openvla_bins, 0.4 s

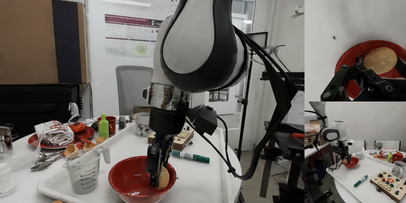R 13 174 393, -12 98 17, -34 12 -93, 59. Camera 306, 2 -98 -18

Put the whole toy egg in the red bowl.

128 137 129 128 128 128 58
